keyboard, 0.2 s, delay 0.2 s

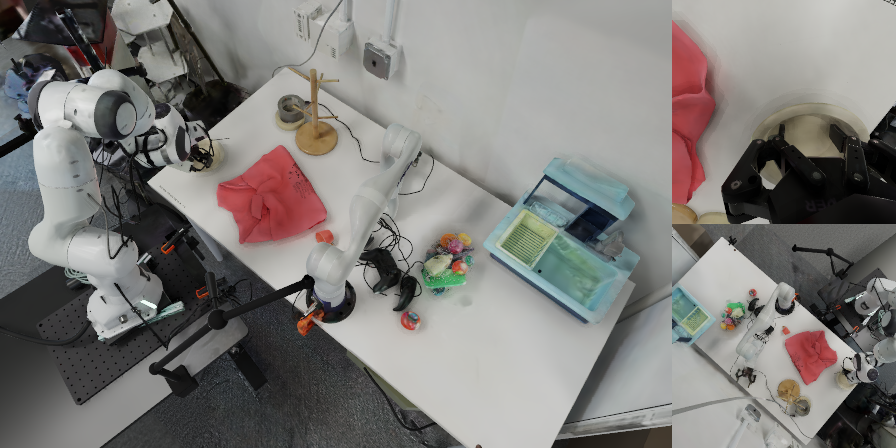R -501 1335 938, 7 99 14, -93 1 37, 66. Camera 1355, 0 89 46, 100 0 0

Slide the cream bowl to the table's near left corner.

> a11 s17 e1
